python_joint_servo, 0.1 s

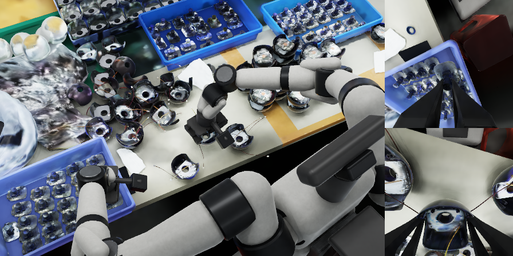R joints -42 28 -57 -82 -56 -47 -68, 425 -63 46, -1 -1 -100, -1 100 -1, 71. L joints -52 69 -68 -101 -23 -9 -60, 394 293 111, 1 0 -100, -82 57 -1, 15. Camera -141 409 1282, 42 -31 -85, -59 -80 0
right.servo_j([-0.734, 0.480, -0.994, -1.430, -0.978, -0.823, -1.187])
right.gripper.move(0.071)
left.servo_j([-0.903, 1.213, -1.184, -1.763, -0.409, -0.166, -1.043])
left.gripper.move(0.015)

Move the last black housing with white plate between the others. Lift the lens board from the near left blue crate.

right.servo_j([-0.734, 0.527, -1.046, -1.535, -1.043, -0.903, -1.128])
right.gripper.move(0.061)
left.gripper.move(0.005)
